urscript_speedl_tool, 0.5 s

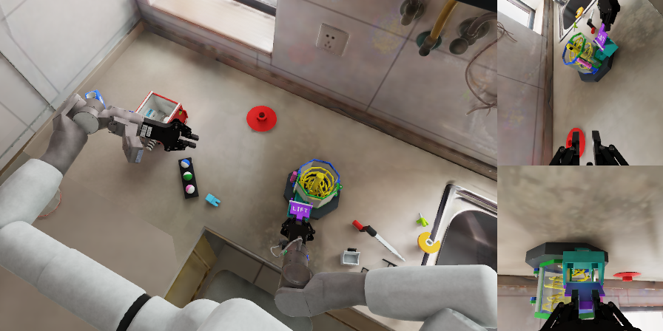R 141 928 245, 18 65 74, -97 0 24, 16. L -149 801 428, 91 41 -9, -39 74 -55, 16. Camera 1024, 0 91 41, 100 0 0

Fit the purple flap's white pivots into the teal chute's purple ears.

speedl(in_tool([0.056, 0.000, 0.045, 0.00, 0.00, 0.01]), a=5) # right
rq_move(211) # right
speedl(in_tool([0.000, 0.000, 0.000, 0.00, 0.00, 0.00]), a=5) # left
rq_move(197) # left
